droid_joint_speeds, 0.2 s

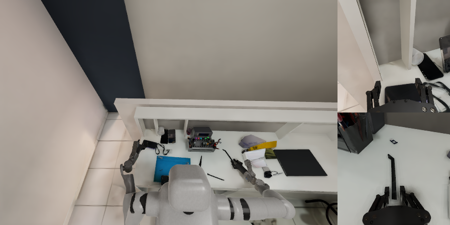R joints 11 72 -73 -57 85 -43 34, 382 -483 14, 83 40 -39, 44 -90 0, 23. L joints 18 17 -24 -111 -13 22 -32, 465 345 156, 93 -22 -28, -24 -97 -3, 72. Camera -42 74 1228, 62 4 -78, 5 -100 -1

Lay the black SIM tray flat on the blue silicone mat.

[0.00, 0.15, 0.01, -0.21, -0.02, 0.04, -0.08, 0.67, 0.00, 0.00, 0.00, 0.00, 0.00, 0.00, 0.00, 0.00]
